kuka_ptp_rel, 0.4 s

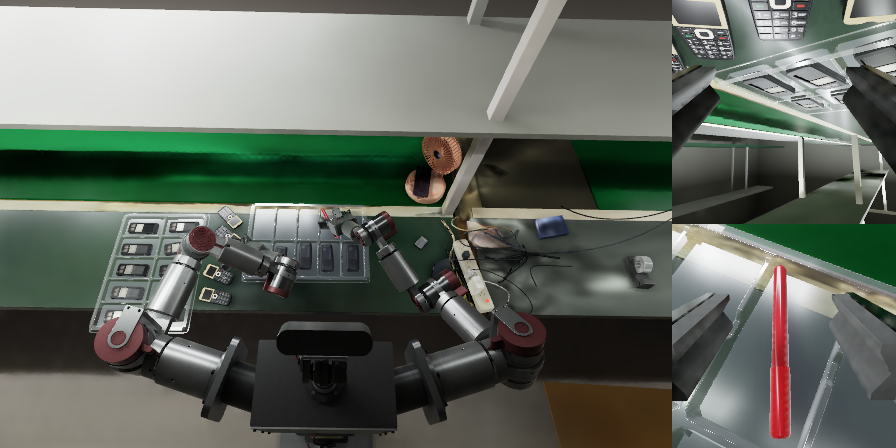R joints 155 -102 -102 -47 1 67 12, 594 -1 66, 63 28 -72, 42 -91 1, 56. L joints 1 87 28 -87 -74 111 16, 434 365 89, 39 72 -58, -88 48 1, 69. Camera -163 -8 1319, 50 -1 -87, 1 -100 2

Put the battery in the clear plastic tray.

R: PTP_REL {A1 -0.56, A2 0.71, A3 2.46, A4 -1.76, A5 -0.01, A6 1.83, A7 -3.92}
R: GRIP(56.8)
L: GRIP(69.6)
